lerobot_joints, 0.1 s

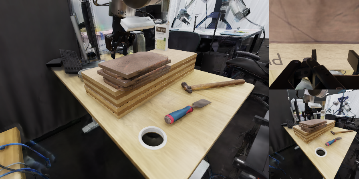R joints 18 22 1 -106 -7 145 18, 679 215 199, 31 3 -95, -8 100 1, 61. Camera 164 513 357, 70 -51 -50, -61 -79 -4
{"j1.pos": 17.9, "j2.pos": 22.3, "j3.pos": 0.6, "j4.pos": -105.9, "j5.pos": -7.0, "j6.pos": 145.5, "j7.pos": 18.3, "grip.pos": 69}

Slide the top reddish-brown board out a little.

{"j1.pos": 17.8, "j2.pos": 21.7, "j3.pos": 0.6, "j4.pos": -106.3, "j5.pos": -6.8, "j6.pos": 145.3, "j7.pos": 18.1, "grip.pos": 69}
